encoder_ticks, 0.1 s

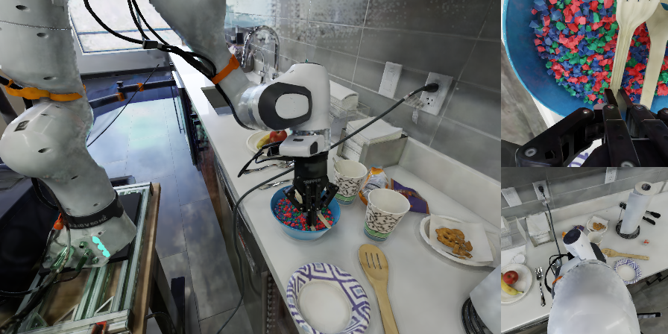R joints 4 12 -16 -131 -28 142 104, 515 -165 67, -3 -35 -94, 100 -6 -1, 9. Camera 292 -538 506, 17 81 -56, 97 -22 -3
2095,2186,1865,562,1725,3666,3236,9

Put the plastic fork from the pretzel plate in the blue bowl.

2095,2179,1866,557,1726,3666,3234,0
